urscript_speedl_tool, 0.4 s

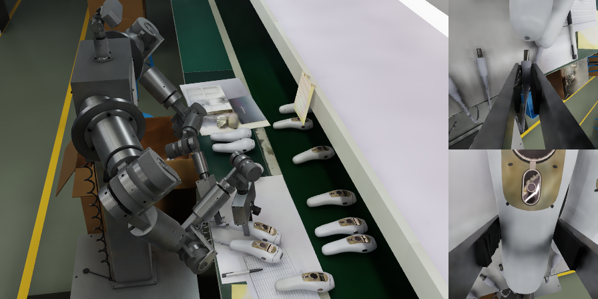R 88 1280 1369, 14 99 -4, -25 0 -97, 51. L -20 1274 1399, 30 79 -54, -12 -53 -84, 9. Camera 1337, 0 56 83, 100 0 0

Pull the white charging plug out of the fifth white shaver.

speedl(in_tool([0.005, -0.001, -0.004, 0.00, 0.00, 0.00]), a=5) # right
rq_move(229) # right
speedl(in_tool([0.000, 0.000, 0.000, 0.00, 0.00, 0.00]), a=5) # left
rq_move(255) # left
